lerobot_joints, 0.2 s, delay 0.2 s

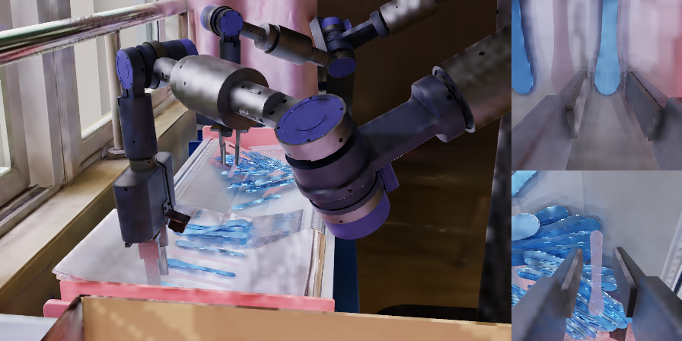R joints 149 -72 -122 -64 38 111 -54, 558 -231 41, 1 -5 -100, 100 -2 1, 25. L joints 33 65 -35 -67 -60 95 132, 575 320 26, -8 0 -100, 0 100 0, 32. Camera 316 1157 471, 12 -94 -31, -99 -13 0
{"right_j1.pos": 148.9, "right_j2.pos": -72.0, "right_j3.pos": -122.1, "right_j4.pos": -64.1, "right_j5.pos": 38.0, "right_j6.pos": 110.9, "right_j7.pos": -53.9, "right_grip.pos": 28, "left_j1.pos": 33.1, "left_j2.pos": 65.1, "left_j3.pos": -34.7, "left_j4.pos": -67.3, "left_j5.pos": -60.2, "left_j6.pos": 95.5, "left_j7.pos": 132.0, "left_grip.pos": 35}

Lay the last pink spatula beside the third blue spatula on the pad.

{"right_j1.pos": 148.5, "right_j2.pos": -74.0, "right_j3.pos": -122.1, "right_j4.pos": -60.8, "right_j5.pos": 35.3, "right_j6.pos": 110.3, "right_j7.pos": -54.6, "right_grip.pos": 27, "left_j1.pos": 32.4, "left_j2.pos": 64.7, "left_j3.pos": -35.1, "left_j4.pos": -68.4, "left_j5.pos": -60.7, "left_j6.pos": 96.9, "left_j7.pos": 131.5, "left_grip.pos": 33}
